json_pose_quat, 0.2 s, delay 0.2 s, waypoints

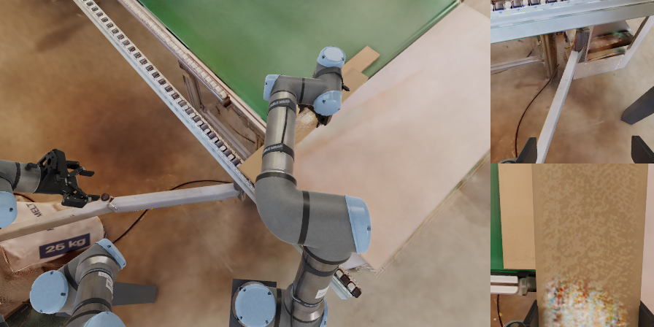R 653 -481 632, -5 2 -100, -67 -75 2, 82. L 306 204 732, 21 -54 -81, -88 -46 8, 87. Camera 21 -275 1606, 41 2 -91, 6 -100 0
{"right": {"position": [0.653, -0.481, 0.632], "rotation": [0.000, 0.934, -0.357, -0.026], "gripper": 0.082}, "left": {"position": [0.306, 0.204, 0.732], "rotation": [0.190, 0.822, -0.482, 0.238], "gripper": 0.087}}

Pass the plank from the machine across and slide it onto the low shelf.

{"right": {"position": [0.553, -0.327, 0.632], "rotation": [0.004, 0.901, -0.433, -0.017], "gripper": 0.042}, "left": {"position": [0.274, 0.142, 0.688], "rotation": [0.263, 0.671, -0.636, 0.277]}}
